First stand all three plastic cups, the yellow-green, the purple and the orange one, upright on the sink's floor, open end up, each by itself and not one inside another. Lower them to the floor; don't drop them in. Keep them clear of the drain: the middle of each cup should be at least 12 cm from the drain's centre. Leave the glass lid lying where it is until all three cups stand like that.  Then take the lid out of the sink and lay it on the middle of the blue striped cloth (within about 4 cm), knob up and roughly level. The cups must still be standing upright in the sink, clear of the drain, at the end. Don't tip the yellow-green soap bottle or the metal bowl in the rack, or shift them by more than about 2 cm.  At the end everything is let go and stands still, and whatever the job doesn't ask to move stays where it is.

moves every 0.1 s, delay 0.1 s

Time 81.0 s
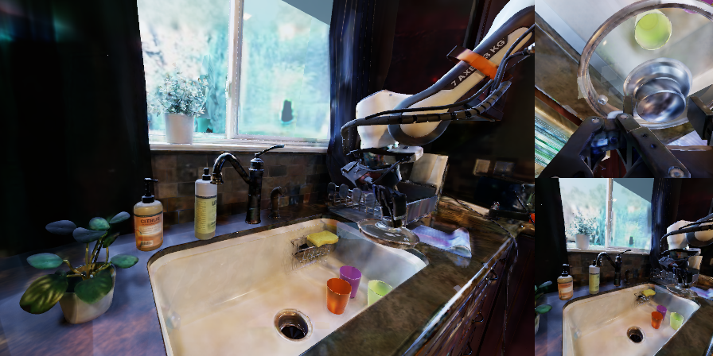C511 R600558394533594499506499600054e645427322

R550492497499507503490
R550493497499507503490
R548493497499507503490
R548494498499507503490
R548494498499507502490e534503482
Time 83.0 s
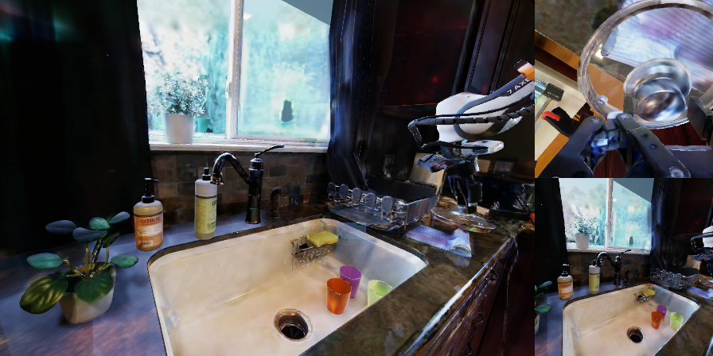C511 R666550412529595491532499595054e667428316

R493518545
R494527536499498498490
R498532527499498496490
R503534518499498496490
R505531512499499497490
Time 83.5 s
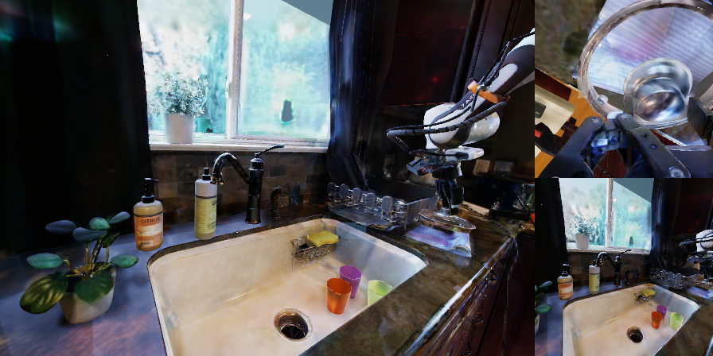C511 R664558423527596491532500595054e649429328

R505521509
R503516508
R502513507
R502512505
R502512504
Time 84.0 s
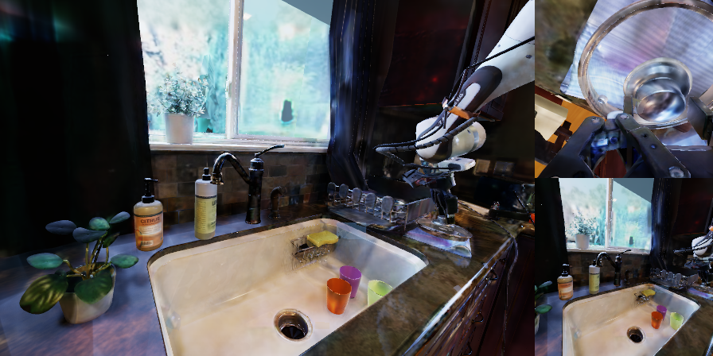C511 R665565425531595489531500595054e636432336

R502509504
R501510504
R501510503
R501512503
R501510503
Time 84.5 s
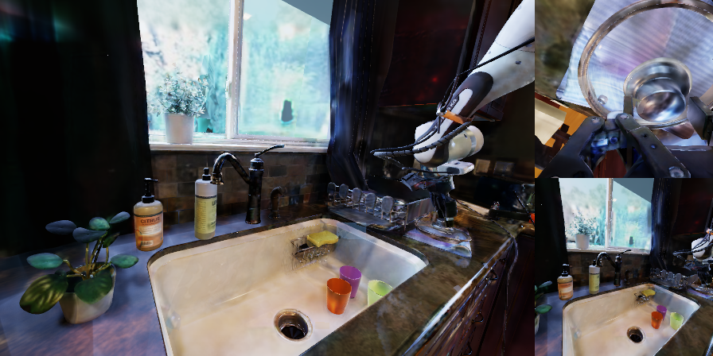C511 R665568425531594489531500595054e633433338

R501509502
R502507502
R503505502
R503505502
R503504502
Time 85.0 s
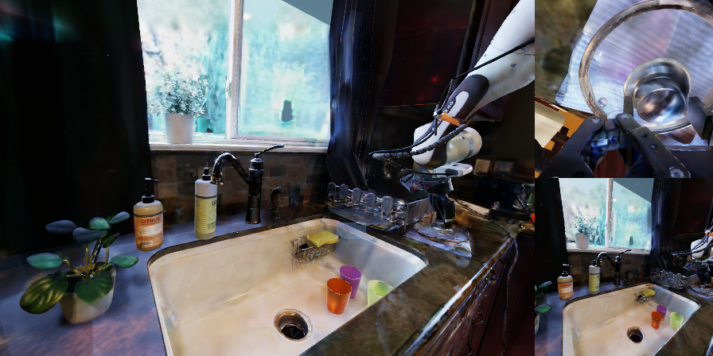C511 R664569425531594489531500595054e632434339

R503504502
R503503501
R502503501
R501502500
hold
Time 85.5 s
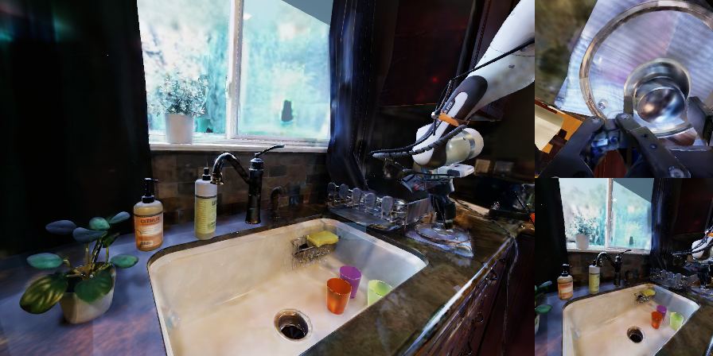C511 R665570426529595490531501595054e632434339

hold
hold
R501501500501500500534
R501501500501500500534
R501501500501500500534
R499501497500500500526
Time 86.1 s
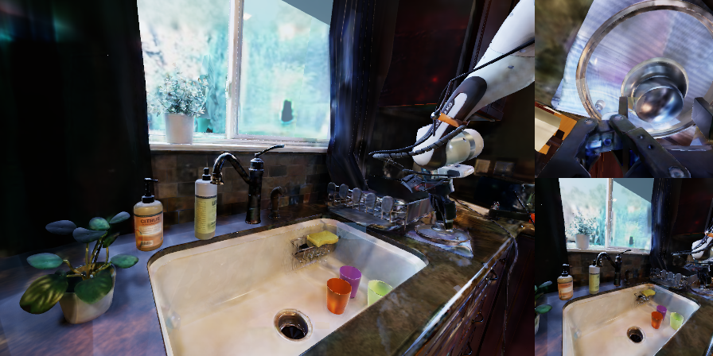C511 R666570427529595491531500595067e632434340

R497500496499500500516
R496499496499500501506
R496499497
R496499497
R496499497
R497498497
R497498498
R497498498
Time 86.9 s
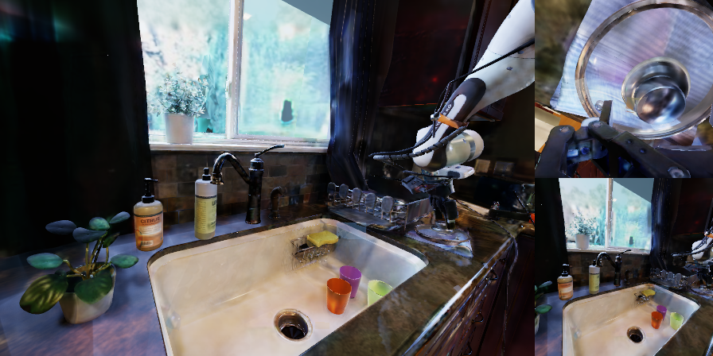C511 R666571426530595491530500595088e632434340

R498498498
R496486498
R494474499
R491456502
R490441505
R490436506
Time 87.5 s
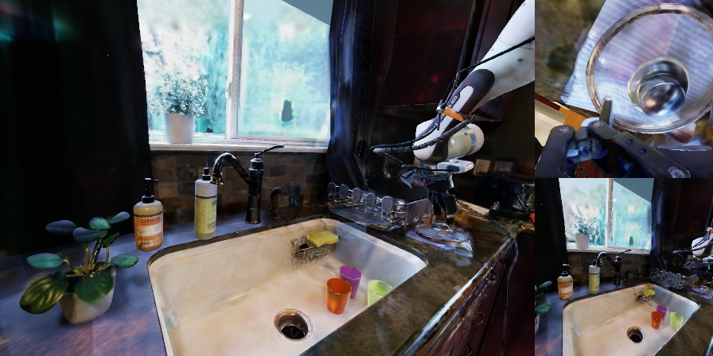C511 R663565426529595490529501596088e636432336

R491437506
R496455504
R501472504502502498500
R504486503502502497500
R506493503501502496500
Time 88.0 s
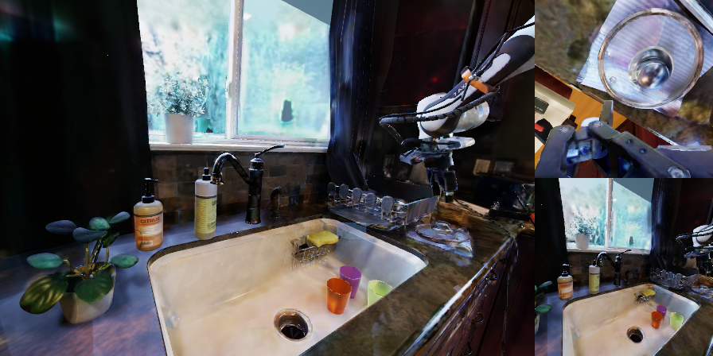C511 R659549427526596490529502596088e650428327

R506496503501502495500
R506497504501501495500
R505497504501501496500
R505497504501501497500
R504498503
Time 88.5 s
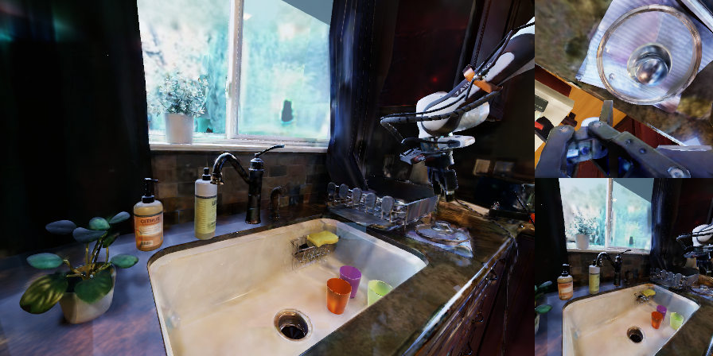C511 R659548427528596491530501595088e651428327

R503498503
R502499502
hold
hold
hold
